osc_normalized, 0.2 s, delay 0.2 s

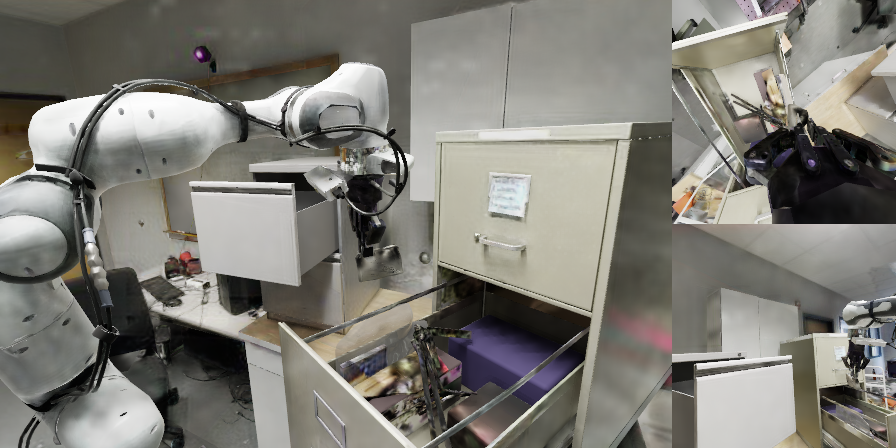R 428 -246 540, 13 8 -99, 59 80 14, 16. Camera -150 -576 768, 80 55 -25, 56 -83 -4

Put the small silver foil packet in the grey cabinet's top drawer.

[0.110, 0.128, 0.059, 0.036, -0.039, -0.053, 1.00]
